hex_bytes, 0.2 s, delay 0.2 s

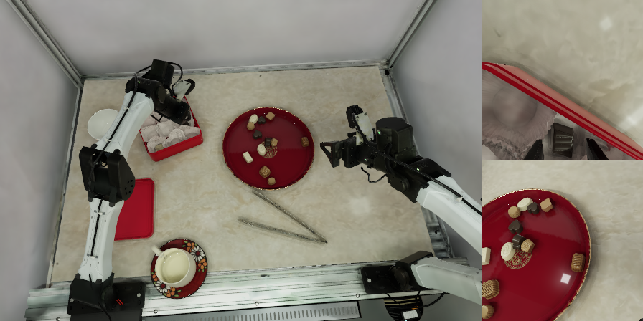R 262 744 378, -44 63 63, 89 20 42, 90. L -192 875 541, 28 93 24, 85 -13 -51, 31. Camera 927, 0 92 40, 100 0 0

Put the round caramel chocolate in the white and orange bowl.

8008008008008008000008948A468C80C89C851ABC
